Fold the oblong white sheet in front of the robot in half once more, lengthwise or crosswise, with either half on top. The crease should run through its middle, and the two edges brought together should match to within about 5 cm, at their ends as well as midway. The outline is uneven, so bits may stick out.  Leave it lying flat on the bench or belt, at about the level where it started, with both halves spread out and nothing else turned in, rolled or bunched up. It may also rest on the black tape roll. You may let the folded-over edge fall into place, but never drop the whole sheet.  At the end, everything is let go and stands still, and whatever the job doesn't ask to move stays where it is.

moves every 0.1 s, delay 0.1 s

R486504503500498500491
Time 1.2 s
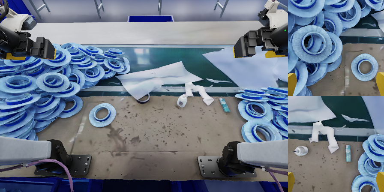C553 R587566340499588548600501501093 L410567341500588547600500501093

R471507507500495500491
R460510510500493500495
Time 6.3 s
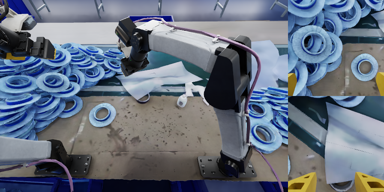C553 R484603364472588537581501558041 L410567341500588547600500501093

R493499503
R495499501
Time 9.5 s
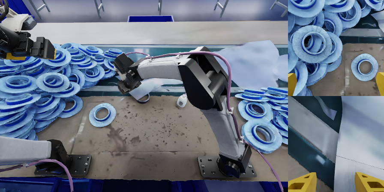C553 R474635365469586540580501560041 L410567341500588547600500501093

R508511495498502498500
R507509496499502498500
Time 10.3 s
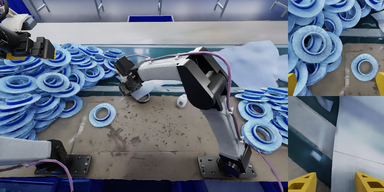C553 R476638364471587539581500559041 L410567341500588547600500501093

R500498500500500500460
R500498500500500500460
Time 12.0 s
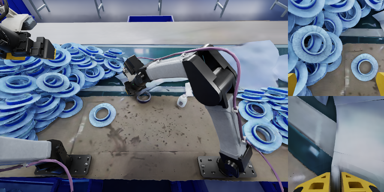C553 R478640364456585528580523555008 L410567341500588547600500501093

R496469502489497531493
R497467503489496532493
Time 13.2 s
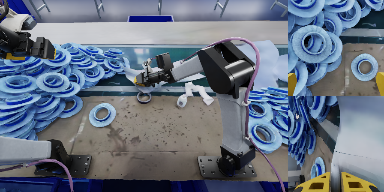C553 R486626370407536510538588530008 L410567341500588547600500501093

R537427518502497522493
R545428520505498515493
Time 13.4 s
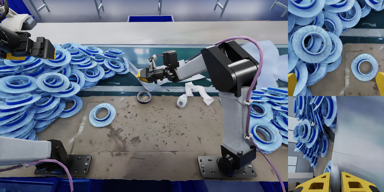C553 R491620374404525511527593526008 L410567341500588547600500501093

R548425521508500510493
R534438513509498507493
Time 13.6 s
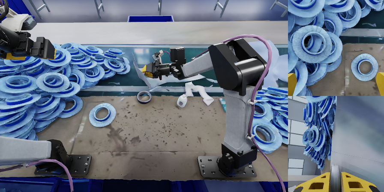C553 R498613378403520513523594524008 L410567341500588547600500501093

R530448511508498503493
R529461509506498501493
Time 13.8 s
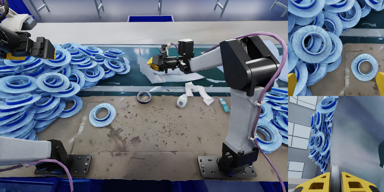C553 R505605383403517517521594528008 L410567341500588547600500501093

R535466511505498499493
R530469508505498499493
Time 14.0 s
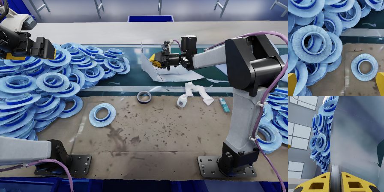C553 R507603384403517517522594528008 L410567341500588547600500501093

R534469509506499499493
R535471508506499498493
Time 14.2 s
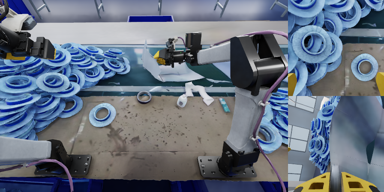C553 R513601388404519520524593527008 L410567341500588547600500501093

R539471511507499498493
R532473507507498499493
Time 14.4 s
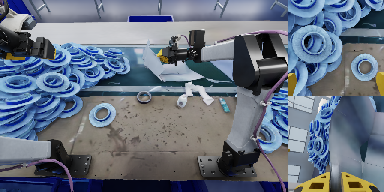C553 R517599390405521521526592527008 L410567341500588547600500501093

R533481507506498499493
R534489506503497499493
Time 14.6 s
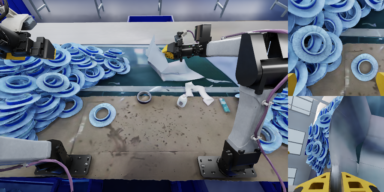C553 R524597393406522525529591529008 L410567341500588547600500501093

R539492511503498499493
R532497508502498500493
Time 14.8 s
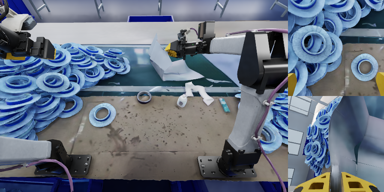C553 R528594395406523526531590532008 L410567341500588547600500501093

R532513508499499500493
R531522507497499500493
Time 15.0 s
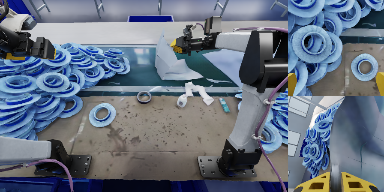C553 R534593398407524529533588533008 L410567341500588547600500501093

R535523511498500499493
R529515507
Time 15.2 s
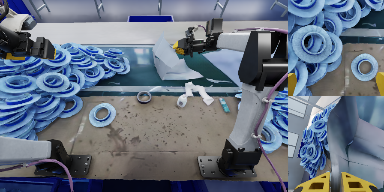C553 R538596400408526529535588531008 L410567341500588547600500501093

R531516507501500500493
R530520508501501500493
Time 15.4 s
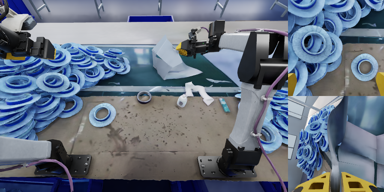C553 R543599402409528531537588530008 L410567341500588547600500501093

R532526512501502500493
R527522509
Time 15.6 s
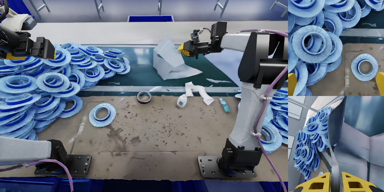C553 R547602404410529533539587530008 L410567341500588547600500501093

R527524509499503500493
R527525510500504500493
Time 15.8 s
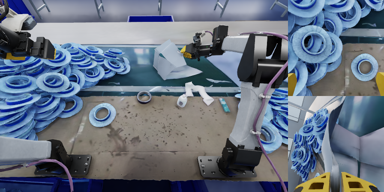C553 R551606405411530535540587528008 L410567341500588547600500501093

R530530512500505499493
R526525511501504499493
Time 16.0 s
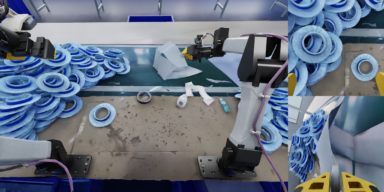C553 R554610406412531536542587525008 L410567341500588547600500501093

R528526513502504499493
R529525514503504499493
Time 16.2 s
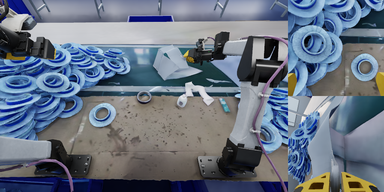C553 R558615407414533538543588521008 L410567341500588547600500501093

R531526516504505499493
R536529516503505499493
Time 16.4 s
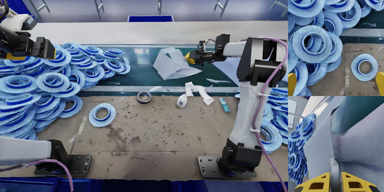C553 R561619409415535540545587519008 L410567341500588547600500501093

R537527515502505500493
R535522515502504500493
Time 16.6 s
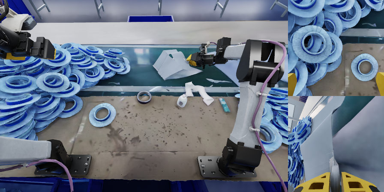C553 R566624411417536543546587517008 L410567341500588547600500501093

R525514509502502501493
R522507507
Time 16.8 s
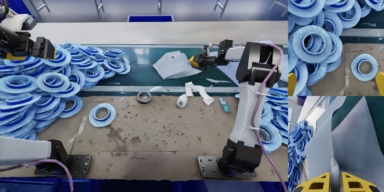C553 R571628413419537545547587515008 L410567341500588547600500501093

R520504505
R520504504502498502493
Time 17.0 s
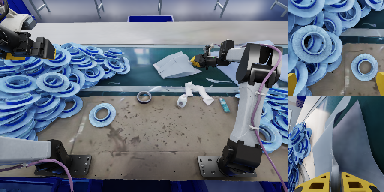C553 R573628415420537547548586516008 L410567341500588547600500501093

R520506500500498503493
R517507497499498504493
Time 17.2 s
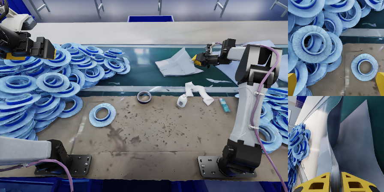C553 R576628417420537548550585517008 L410567341500588547600500501093

R514507496498498504493
R511506495498497504493
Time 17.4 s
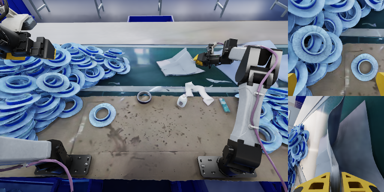C553 R578629418421537548550585517008 L410567341500588547600500501093

R511505496499497505493
R511505496499497505493
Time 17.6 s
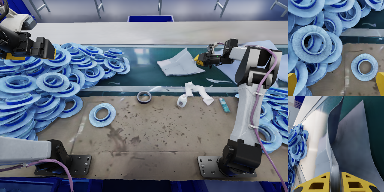C553 R579629418421538548551585517008 L410567341500588547600500501093

R510505495499497505493
R507505494499497505493
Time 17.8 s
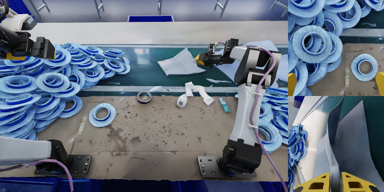C553 R581629419421538548551584517008 L410567341500588547600500501093

R504503493499497506493
R503503493499498506493
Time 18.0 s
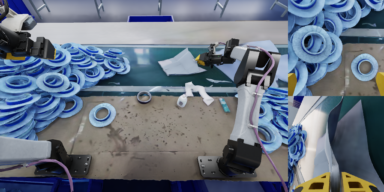C553 R582630419421539547551584517008 L410567341500588547600500501093

R503502493500498506493
R503502494500498506493
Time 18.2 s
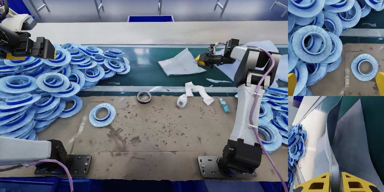C553 R582630419421539547551584516008 L410567341500588547600500501093

R503503494500498505493
R501504495499498504493
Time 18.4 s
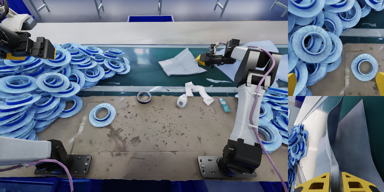C553 R582629418420537547549585517008 L410567341500588547600500501093

R499502497499499503493
R498498499
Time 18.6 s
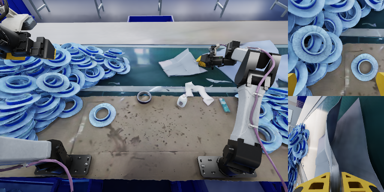C553 R583631417419536546547587516008 L410567341500588547600500501093

R498495501
R499496501
